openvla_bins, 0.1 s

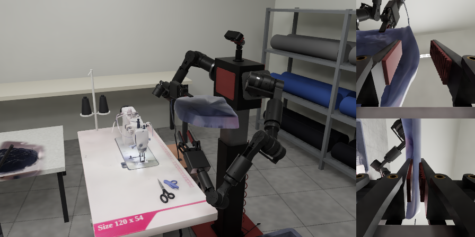R 67 -116 1735, 45 31 -84, -1 -94 -35, 8. L 29 75 1521, -32 -71 63, -91 5 -41, 41. Camera 870, 0 -94 -34

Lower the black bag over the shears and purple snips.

128 128 128 128 128 128 0 130 142 113 127 118 113 125
